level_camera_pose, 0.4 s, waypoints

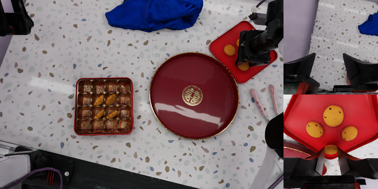R 362 708 269, 1 98 19, 100 0 -8, 41. L -337 515 309, 1 71 70, 100 0 -1, 89. Camera 735, 1 98 21, 100 -1 0
R590677317501598519600500492041 L416629327501571570600500499089

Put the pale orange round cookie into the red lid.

R590678318503598519599499490056 L416629327500571570600500500089
